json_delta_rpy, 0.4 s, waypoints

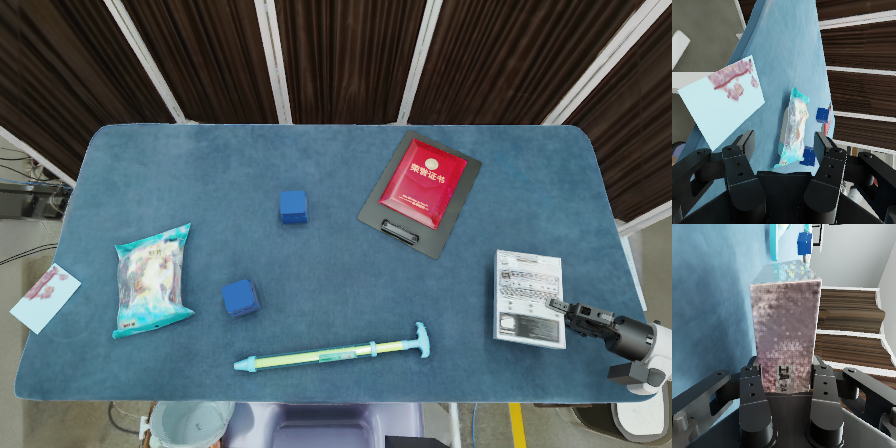R 368 -464 90, 43 87 -24, 5 25 97, 38. L 297 654 113, 57 -69 -44, 27 -34 90, 59. Camera 223 -23 831, 38 1 -92, 5 -100 1

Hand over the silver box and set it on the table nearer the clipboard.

{"right": {"position": {"x": -1.9, "y": -3.1, "z": -4.1}, "rotation": {"roll": -0.3, "pitch": 0.5, "yaw": 1.5}, "grip": 0.00}, "left": {"position": {"x": -12.1, "y": 43.8, "z": -28.7}, "rotation": {"roll": -0.7, "pitch": 0.1, "yaw": 0.1}, "grip": 0.65}}
